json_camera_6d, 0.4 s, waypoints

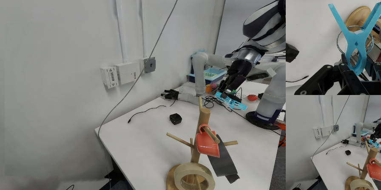R 355 3 523, -55 84 1, -11 -6 -99, 34. Camera 517, -6 -89 -45
{"arm": {"position": [0.355, 0.003, 0.523], "rotation": [0.828, 0.547, -0.125, -0.112, -0.058, -0.992], "gripper": 0.034}}

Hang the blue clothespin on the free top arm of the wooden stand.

{"arm": {"position": [0.288, -0.023, 0.474], "rotation": [0.689, 0.652, 0.315, 0.438, -0.029, -0.898], "gripper": 0.000}}
